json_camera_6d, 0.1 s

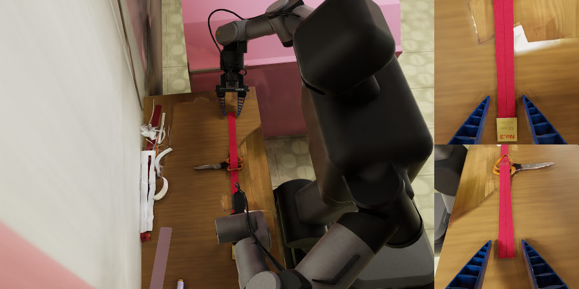R 53 -119 1460, 1 98 19, -100 1 -1, 47. L 62 285 1222, -1 27 96, 100 -1 1, 48. Camera 1214, 0 -51 -86
{"right": {"position": [0.053, -0.119, 1.460], "rotation": [0.012, 0.189, -0.982, -1.000, 0.012, -0.010], "gripper": 0.047}, "left": {"position": [0.062, 0.285, 1.222], "rotation": [-0.016, -0.963, 0.268, 1.000, -0.014, 0.012], "gripper": 0.048}}

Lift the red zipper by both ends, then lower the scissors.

{"right": {"position": [0.054, -0.123, 1.454], "rotation": [0.011, 0.189, -0.982, -1.000, 0.012, -0.009], "gripper": 0.048}, "left": {"position": [0.062, 0.281, 1.215], "rotation": [-0.015, -0.968, 0.252, 1.000, -0.013, 0.012], "gripper": 0.048}}
